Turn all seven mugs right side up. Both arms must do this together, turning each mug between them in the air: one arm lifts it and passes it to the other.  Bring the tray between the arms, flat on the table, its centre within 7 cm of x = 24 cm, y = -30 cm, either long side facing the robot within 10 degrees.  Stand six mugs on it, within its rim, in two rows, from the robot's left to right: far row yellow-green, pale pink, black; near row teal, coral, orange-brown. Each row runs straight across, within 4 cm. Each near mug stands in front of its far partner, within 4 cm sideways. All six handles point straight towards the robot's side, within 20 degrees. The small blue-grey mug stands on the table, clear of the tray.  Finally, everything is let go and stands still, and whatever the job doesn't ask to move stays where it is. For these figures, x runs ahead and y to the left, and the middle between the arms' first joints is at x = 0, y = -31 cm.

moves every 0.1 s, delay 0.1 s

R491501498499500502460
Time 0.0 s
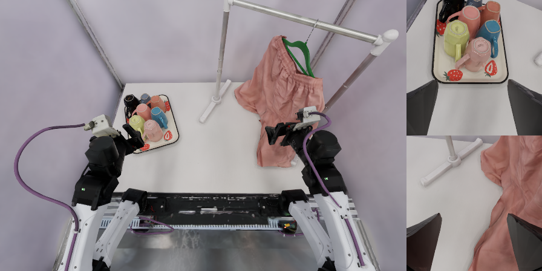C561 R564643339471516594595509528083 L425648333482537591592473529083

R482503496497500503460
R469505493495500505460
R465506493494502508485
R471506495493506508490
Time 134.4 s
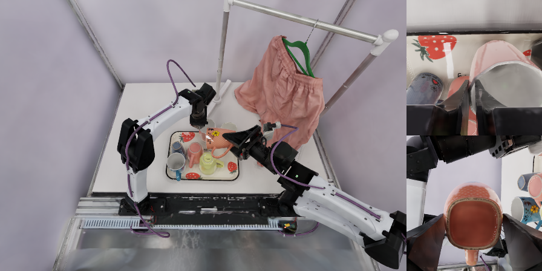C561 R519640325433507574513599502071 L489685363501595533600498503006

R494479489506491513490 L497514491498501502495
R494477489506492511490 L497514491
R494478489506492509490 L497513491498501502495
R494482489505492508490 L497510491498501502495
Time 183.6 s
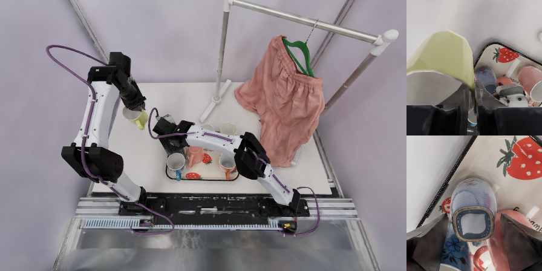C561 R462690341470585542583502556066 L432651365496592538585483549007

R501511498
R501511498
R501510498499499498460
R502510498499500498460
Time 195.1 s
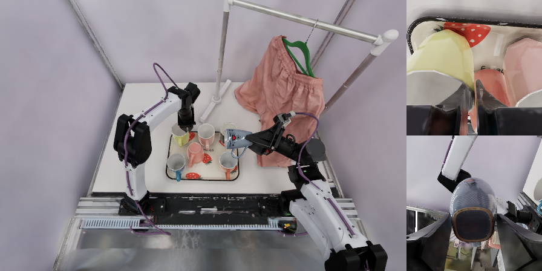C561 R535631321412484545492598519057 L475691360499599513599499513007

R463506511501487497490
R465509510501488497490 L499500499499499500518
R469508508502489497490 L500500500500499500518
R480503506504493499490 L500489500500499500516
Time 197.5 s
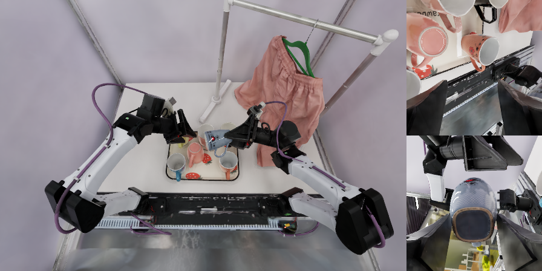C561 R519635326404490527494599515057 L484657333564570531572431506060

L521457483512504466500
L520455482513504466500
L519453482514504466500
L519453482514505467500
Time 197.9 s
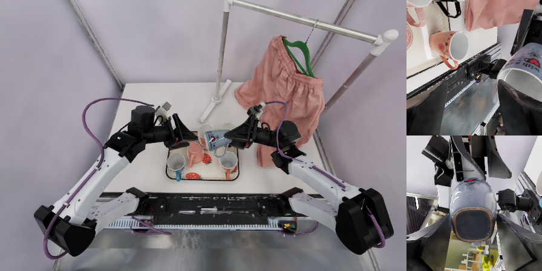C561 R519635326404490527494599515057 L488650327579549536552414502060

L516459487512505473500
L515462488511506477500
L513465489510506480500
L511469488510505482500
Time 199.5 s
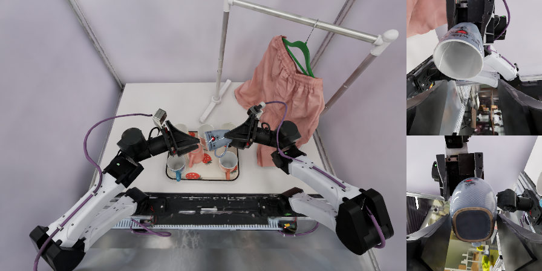C561 R519635325404490527494599516057 L495635317592506538511401489060

L501489499507502496500
L501492499505501497500
L501495499503501498500
L501498498
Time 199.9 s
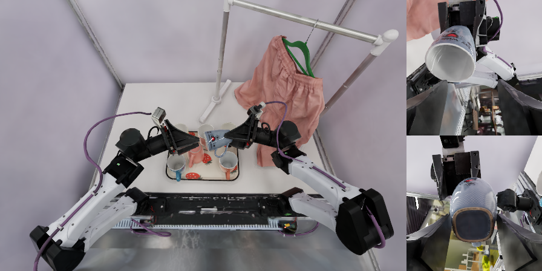C561 R519635325404490527494599515057 L495632318592501538508402484060

hold
L500502498
L500502498
hold
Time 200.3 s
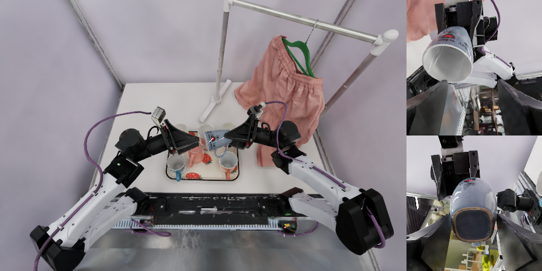C561 R519635325404490527494599515057 L495632317592500538507402483060

hold
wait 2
L509503503497500500500
L519505505494501499500
L518505507494500499500
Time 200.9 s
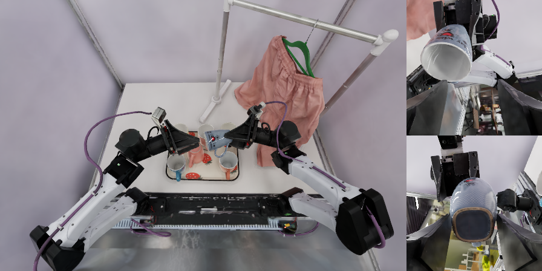C561 R519635325404490527494599515057 L496632316593500536507402483060

L518502512496497499500
L515495513500495498500
L515491512502496497500
L514488511503496497500
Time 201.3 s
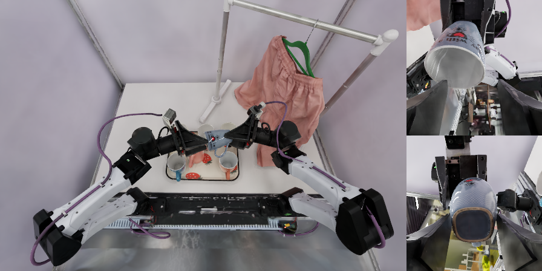C561 R519635325404490527494599515057 L503636317594504533508401490060

L511487513503495497500
L508485511503495497500
L507482510503496496500
L508482509503497497500
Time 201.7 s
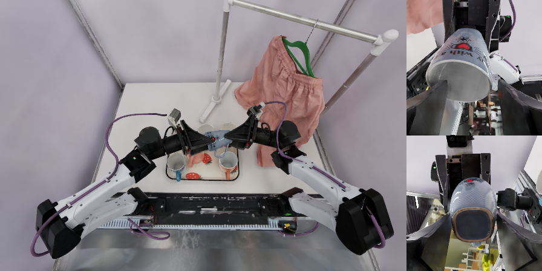C561 R519635325404490526494599515057 L506638319594506535509401491060

L509482508503497497500
L510482508503498497500
L506483507503497497500
L504484506503498497500
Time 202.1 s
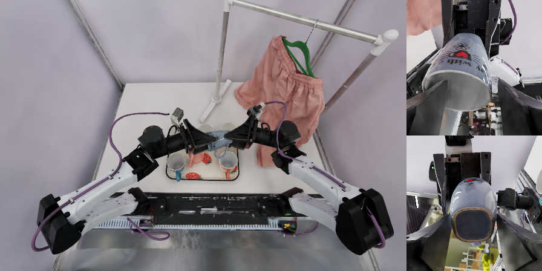C561 R519635325404491526494599515057 L509638320593506535509401491060

R500499502 L502484505503497497500
L501484505503498497500
L501484505503498497460
L501484505503498497460
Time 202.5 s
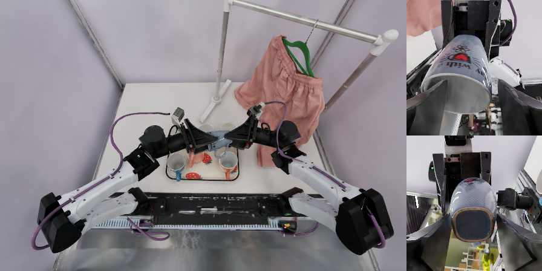C561 R519635325404491526494599515057 L509637320593506535509401491054

L501485505503498497460
L500494504501498499478
L500499503500499500483
L500502502499499500492
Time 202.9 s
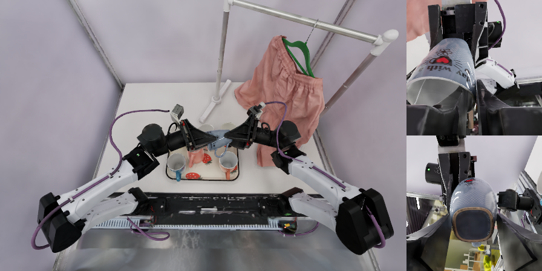C561 R519635326404490527494599514057 L510633320593501536506401488009

L500502502499499500492
L500502502499499500492
L500502502
L499502502
L499502502
L499502502
L500502502
L500502501
hold
R500500499501500500514
R500500499501500500511
R500500499501500500510 L500502501
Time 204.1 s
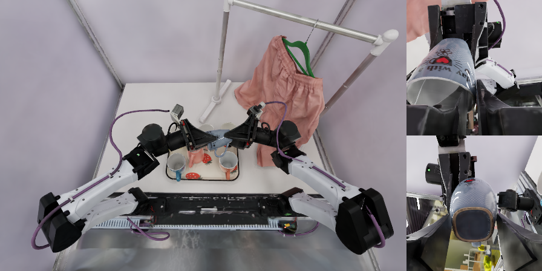C561 R519634326404490527494599515062 L510633321593502537506401488009

L499500498
L499500497
L500500497
R509502501 L500500496
R517501504 L500500496
R531501507 L500500497
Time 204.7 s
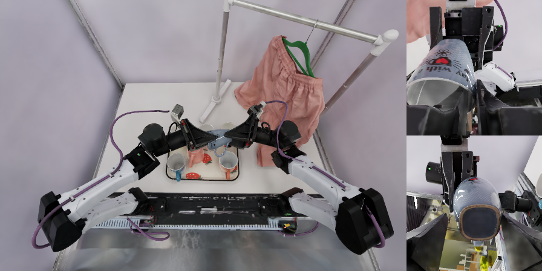C561 R520634326404489527494598517067 L510633322593502538506401489009

R540502508 L499500498
R536503504497498500500 L499499498
R520507497496496498500 L499497498
R503512492494496496500 L500496498
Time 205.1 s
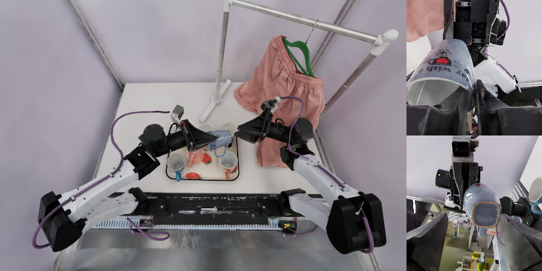C561 R531632331406487532494598521067 L510635322593503537507401490009

R493517494493498492500 L493497502501500503492
R489519498493503488500 L486501506500500507492
R485521502493506483516 L475505512498500514492
R483527507492511480516 L466504517497499519492
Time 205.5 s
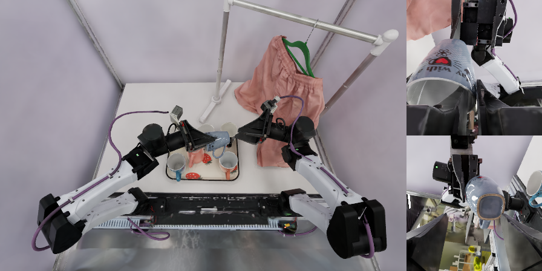C561 R530632328405492529498597522069 L507637322592507538512401491009

R488531508490510482512 L473499512498500516492
R488538510488513480500 L472503508497502518492
R488541510488514478500 L470512506495504520492
R490534509490512480500 L475511505495504518492
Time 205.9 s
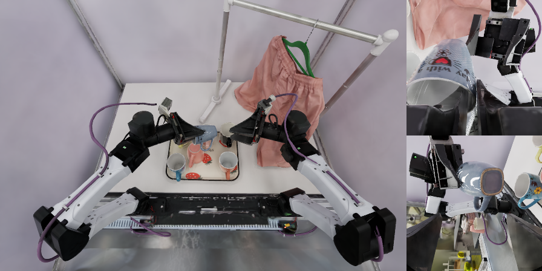C561 R524633329407505536513597521082 L497637329588522542528404493009

R489533507492512479500 L470513510494502519492
R491536510492514477500 L469516508493503521492
R493535509492512479500 L475512504494504517492
R491535507493512478500 L470512508494503519492
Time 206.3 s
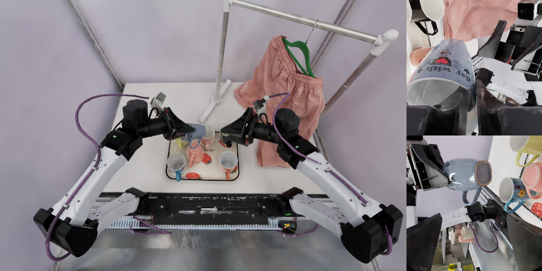C561 R517636330412520543530594517082 L487641334581540542545411498009

R492536508493514476500 L468514506493504520492
R495532507494512479500 L473510505493504517492
R494532506494512478500 L468511507493502518492
R496534508494514476500 L466514505493502520492
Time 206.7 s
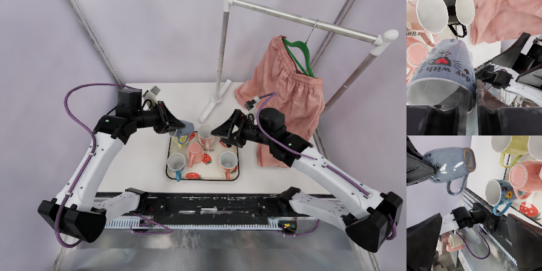C561 R511640330420535549546588513082 L478644339573555541560420502009

R498531507495513479500 L471511504494501517492
R495531504495512477500 L466513509494500519492
R498533506495514476500 L464515509492500521492
R500528506495513479500 L469511508493500518492
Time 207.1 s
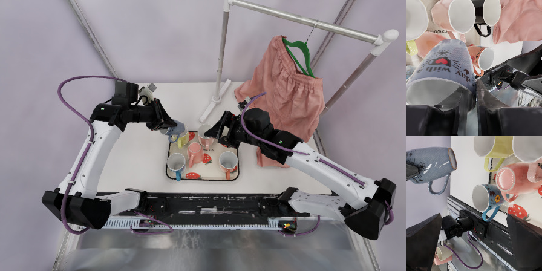C561 R506644332431547555560579508082 L469647342562568538573431505009

R498530504495513478500 L465512510493499520492
R500532504495515476500 L462514508492499522492
R502527505496513479500 L467510506493499518492
R500529503496513477500 L463512509493499520492
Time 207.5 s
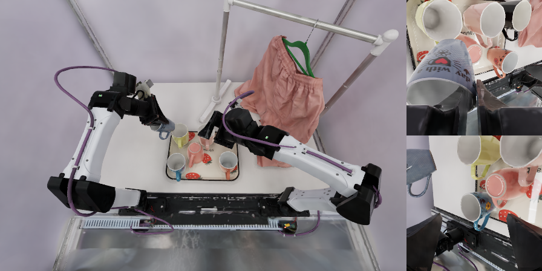C561 R499647333444558559573569502082 L459649347548580536584446508009

R504531503495515475500 L460514508492498522492
R506526504496514478500 L466511506492499518492
R504529501496513476500 L462512509492498520492
R507532501496514474500 L459513508491498522492
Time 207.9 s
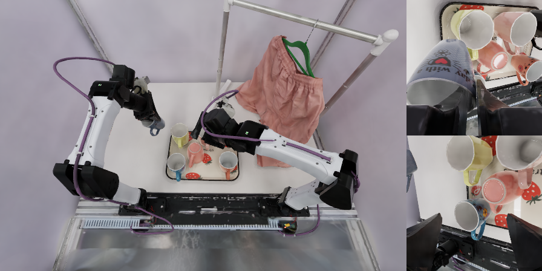C561 R493651335458566563582557495082 L449652352533588534592462510009

R508526501497513477500 L465509506493498519492
R507528500497513475500 L461510508492498521492
R511529499497514472500 L458511507492497522492
R512523501498513476500 L463508506492497519492
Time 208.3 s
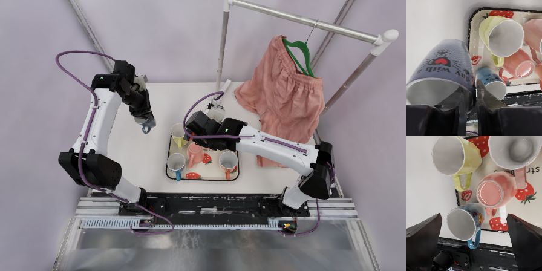C561 R487655336474572564589544487082 L440655357517594531597479513009

R512526499498512474500 L466509504493497518492
R517528498497513472500 L469507501493498516492
R514528501497512472500 L476504498494498512492
R516533500496510473500 L482501497495498509492
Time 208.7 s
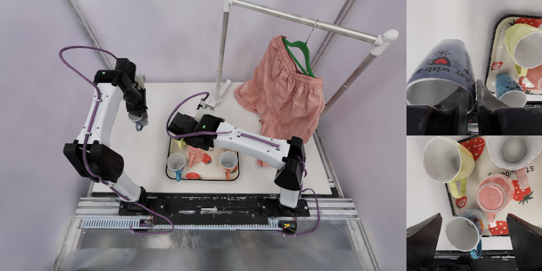C561 R480659338490575565593531478082 L432658360503596528599493514009

R523536497495508474500 L488500494495498506492
R527527496496506477500 L491499493495499504492
R525519497497504481500 L493500493495499503492
R524516497498503483500 L493500493495499503492
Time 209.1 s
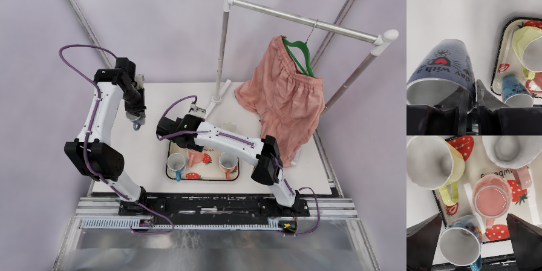C561 R478667339504578562595517472082 L430658361499596528599497515009

R522516497498502484500 L494501494495499502492
R521518498498502485500 L495501494496499502492
R520518498498502485500 L497501496
R520517498498502485500 L499500497
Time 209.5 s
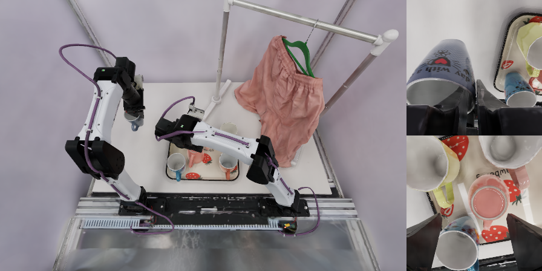C561 R478670339508579561595512472082 L428658359497597524599500516009

R519515498498502486500
R521513498499502487500
R522511497499502487500
R522508497499502488500
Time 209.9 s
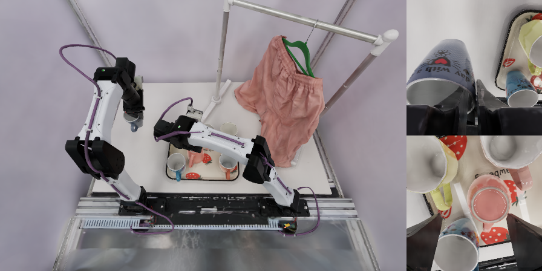C561 R477672340510580560595510471082 L428658359496597523599500516009

R522508497499502488500 L501499502
R521508497500502488500
R521509498500502488500
R520508498500501489500
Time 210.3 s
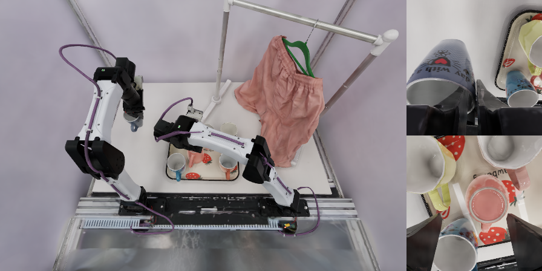C561 R478673339512579560595508471082 L428658359496597523599500516009

R516506497499501492500
R512503497499500494500
R509503497499500496500
R506503498499500497500
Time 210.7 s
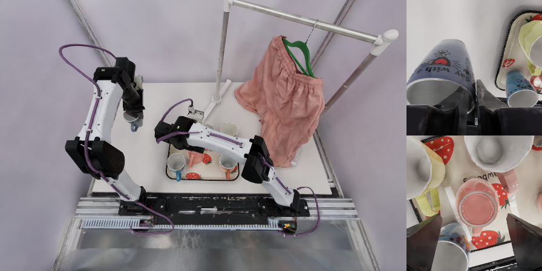C561 R481674339517578560595502470082 L428657359496597523599500516009

R503502498
hold
hold
hold
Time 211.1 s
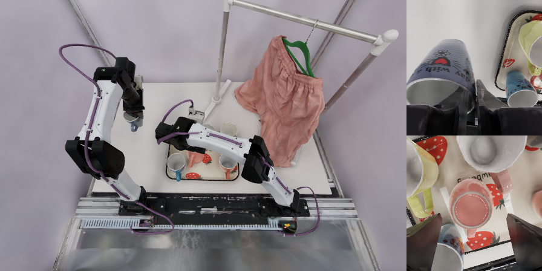C561 R482675339519578559595499470082 L428658359496597523599500516009

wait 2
R497504499
R496508499
R496517499
R495524500
R494528501
R492525502502500504500
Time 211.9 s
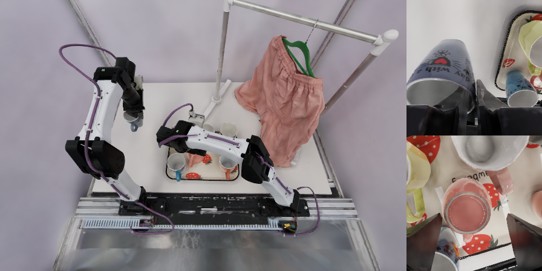C561 R483681338522578558595495470082 L428658359496597523599500516009

R491514503502500505500
R492511503502500505500
R493508503502500505500
R494507502502500504500
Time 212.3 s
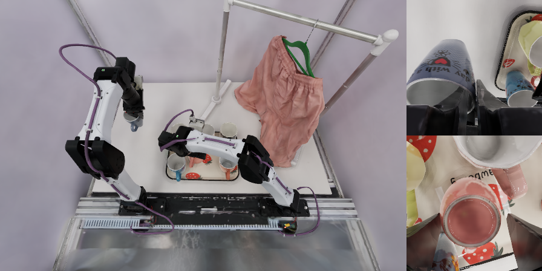C561 R483689338522578558595496470082 L428658359496597523599500516009

R494503503502500504500
R494500502501500504500
R495499502501500503500
R496498502501499503500
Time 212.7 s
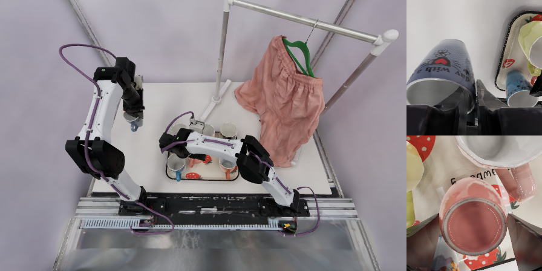C561 R482692338521578558595497470082 L428658359496597523599500516009

R496497502501499503500
R497496502
R496494502
R497494501
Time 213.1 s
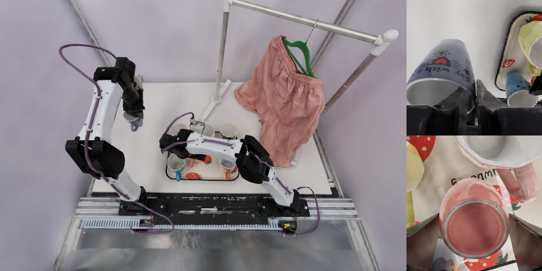C561 R482692338521578559595498470082 L428658359496597523599500516009

R497493501
R498493501
R498494500
R499495500
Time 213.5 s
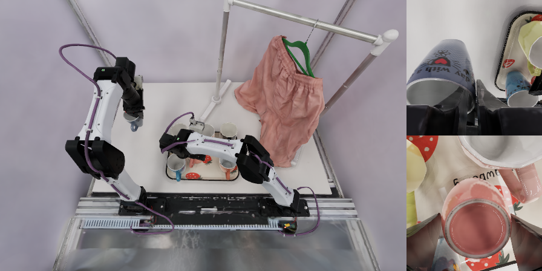C561 R482692338520578559595499470082 L428658359496597523599500516009

R499497500500500501460
R500499500500500500460
R500501500500501500460
R500501500500501500460
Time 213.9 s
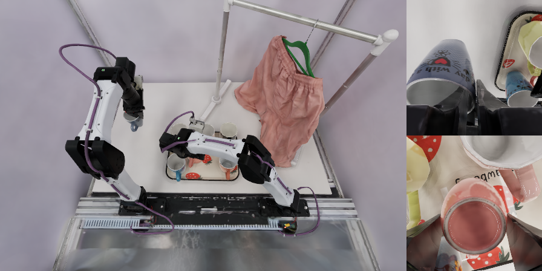C561 R482691339518578560595500470076 L428658359496597523599500516009

R500501500500501500460
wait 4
R500498500
R500495500
R500491500
R499487500
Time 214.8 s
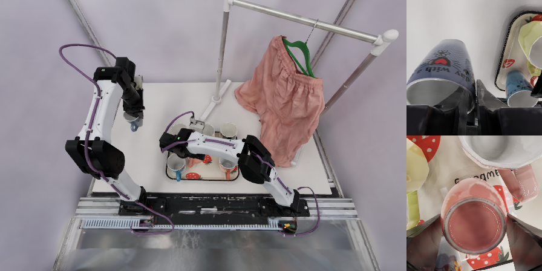C561 R482691338519578559595499470076 L428658359496597523599500516009

R497487501
R497490501
R498494501
R498496501
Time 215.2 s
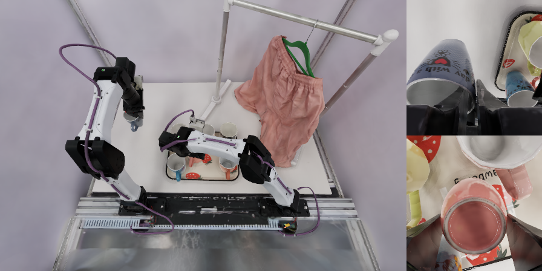C561 R482688338520578559595499470076 L428658359496597523599500516009

R497496501
R497496501
R497496501
R497498501
